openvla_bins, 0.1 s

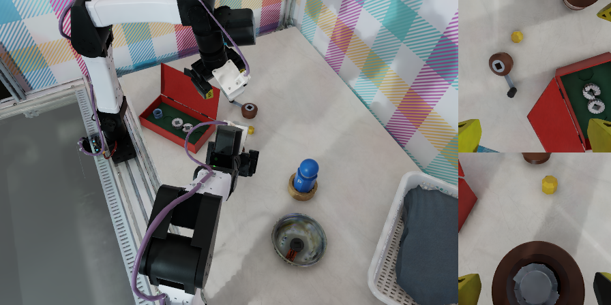R 15 2 943, 17 -23 96, 97 19 -12, 78. L -16 -171 877, 17 46 87, -81 57 -14, 73. Camera 865, 0 -56 -83

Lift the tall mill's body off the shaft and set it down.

128 128 128 128 128 128 216 122 129 128 127 128 129 204
